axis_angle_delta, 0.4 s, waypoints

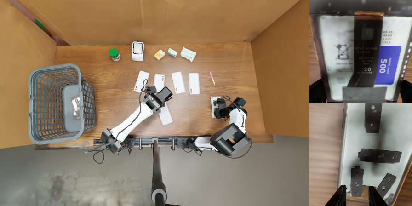R 210 -452 36, 3 1 -100, 18 -98 0, 24. L 266 13 189, 19 7 -98, 21 -98 -3, 76. Camera 141 1 1019, 15 0 -99, 0 -100 0

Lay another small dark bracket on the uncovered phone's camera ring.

right position: 0.0 0.0 0.0; gripper: 2.4
left position: -2.8 -13.1 -6.8; rotation: -0.41 0.82 0.40 8.3; gripper: 6.9
